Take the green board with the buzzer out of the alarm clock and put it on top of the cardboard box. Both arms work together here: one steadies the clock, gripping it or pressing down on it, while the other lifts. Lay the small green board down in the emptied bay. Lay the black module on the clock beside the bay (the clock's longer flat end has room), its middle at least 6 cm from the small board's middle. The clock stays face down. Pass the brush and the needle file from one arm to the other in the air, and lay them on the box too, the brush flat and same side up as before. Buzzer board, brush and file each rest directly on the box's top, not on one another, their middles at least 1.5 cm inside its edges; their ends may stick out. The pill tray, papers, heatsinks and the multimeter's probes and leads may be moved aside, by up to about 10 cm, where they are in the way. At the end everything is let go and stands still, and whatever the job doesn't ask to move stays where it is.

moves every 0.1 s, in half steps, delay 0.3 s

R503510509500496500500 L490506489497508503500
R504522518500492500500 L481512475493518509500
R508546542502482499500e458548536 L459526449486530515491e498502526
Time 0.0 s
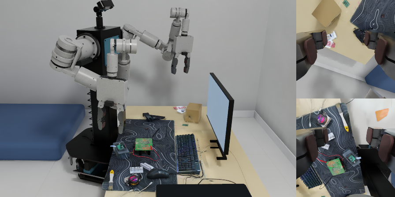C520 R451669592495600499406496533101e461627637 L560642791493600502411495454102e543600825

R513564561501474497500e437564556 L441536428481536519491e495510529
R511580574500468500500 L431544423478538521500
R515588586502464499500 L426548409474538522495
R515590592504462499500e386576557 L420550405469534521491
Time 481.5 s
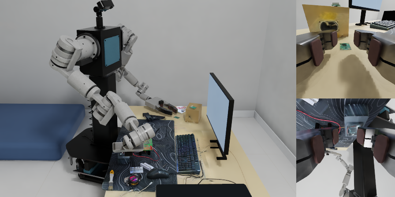C520 R471715615492557582400497492051e453630597 L552731798570510429429502430051e432653863

hold
hold
hold
hold
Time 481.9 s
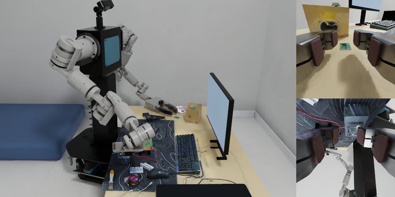C520 R471715615492557582400497492051e453630597 L552731798570510429429502430051e432653863

hold
hold
hold
hold
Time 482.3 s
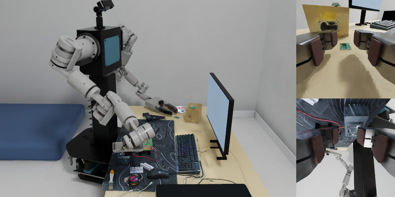C520 R471715615492557582400497492051e453630597 L552731798570510429429502430051e432653863

hold
hold
hold
hold
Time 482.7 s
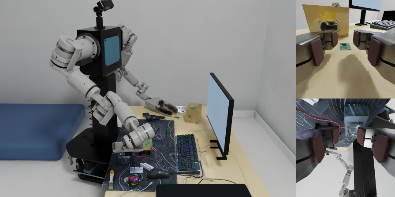C520 R471715615492557582400497492051e453630597 L552731798570510429429502430051e432653863

hold
hold
hold
hold
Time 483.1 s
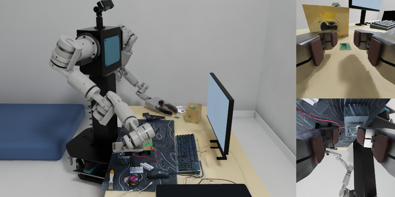C520 R471715615492557582400497492051e453630597 L552731798570510429429502430051e432653863

hold
hold
hold
hold
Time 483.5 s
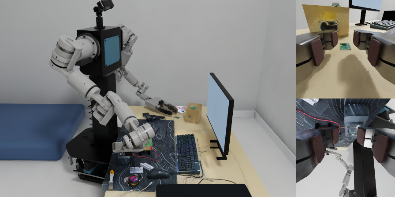C520 R471715615492557582400497492051e453630597 L552731798570510429429502430051e432653863

hold
hold
hold
hold
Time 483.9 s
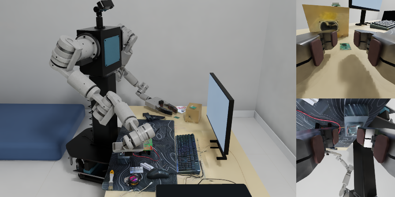C520 R471715615492557582400497492051e453630597 L552731798570510429429502430051e432653863

hold
hold
hold
hold
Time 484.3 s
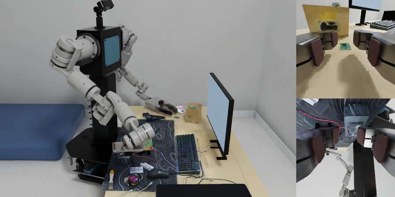C520 R471715615492557582400497492051e453630597 L552731798570510429429502430051e432653863

hold
hold
hold
hold
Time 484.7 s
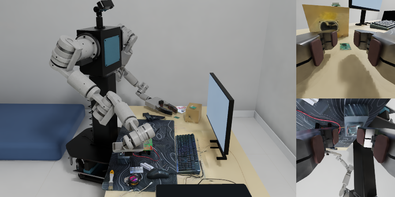C520 R471715615492557582400497492051e453630597 L552731798570510429429502430051e432653863

hold
hold
hold
hold
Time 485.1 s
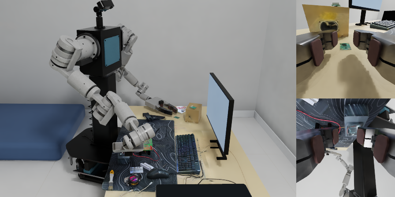C520 R471715615492557582400497492051e453630597 L552731798570510429429502430051e432653863

hold
hold
hold
hold
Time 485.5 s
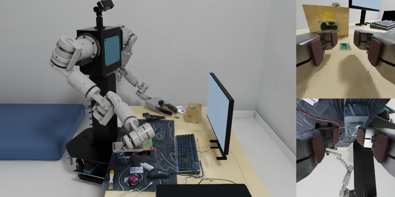C520 R471715615492557582400497492051e453630597 L552731798570510429429502430051e432653863

hold
hold
hold
hold
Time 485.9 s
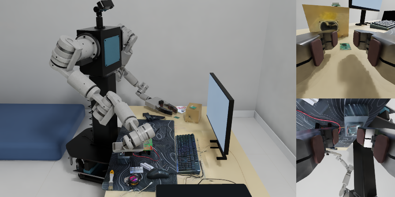C520 R471715615492557582400497492051e453630597 L552731798570510429429502430051e432653863

hold
hold
hold
hold
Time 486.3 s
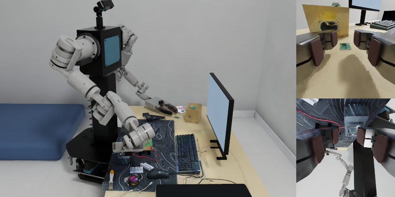C520 R471715615492557582400497492051e453630597 L552731798570510429429502430051e432653863

hold
hold
hold
hold
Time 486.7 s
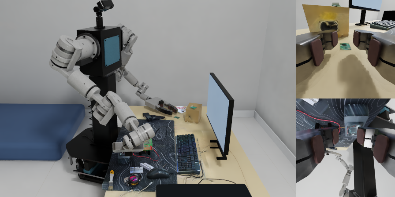C520 R471715615492557582400497492051e453630597 L552731798570510429429502430051e432653863

hold
hold
hold
hold
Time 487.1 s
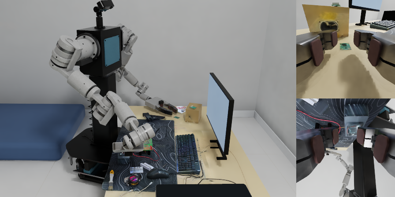C520 R471715615492557582400497492051e453630597 L552731798570510429429502430051e432653863

hold
hold
hold
hold
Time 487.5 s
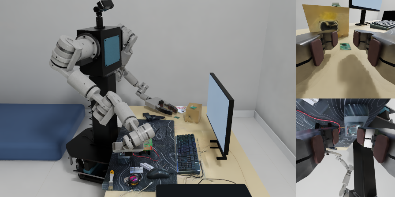C520 R471715615492557582400497492051e453630597 L552731798570510429429502430051e432653863

hold
L507504495497500499500
L513508489
L520510485499500498500
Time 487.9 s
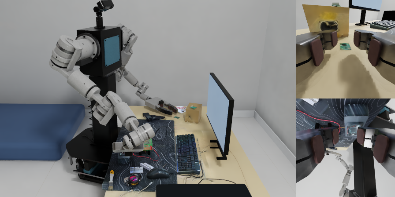C520 R471715615492557582400497492051e453630597 L552731798570510429429502430051e433653863

L521512480497500497500
L521512480
L523512481497500497500
L516510486
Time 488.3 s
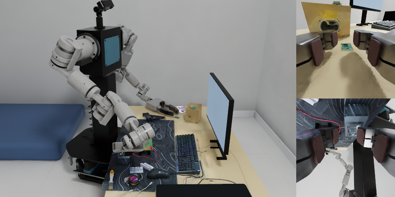C520 R471715615492557582400497492051e453630597 L555732797570508429429502429051e437655861

L515508488
L506506494
L502508499
L502508499
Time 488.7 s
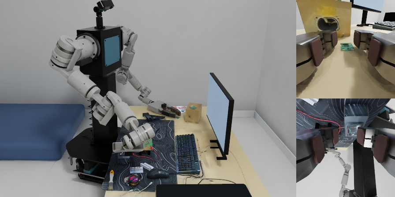C520 R471715615492557582400497492051e453630597 L559735793571506429429502429051e444658858

L502506499
hold
Le505504490
Le505504490
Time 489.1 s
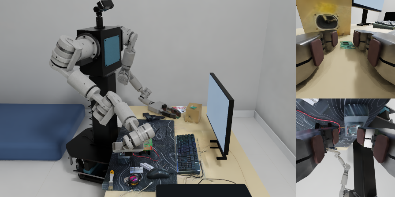C520 R471715615492557582400497492051e453630597 L559736793571506429429502429051e447659856

hold
hold
hold
hold
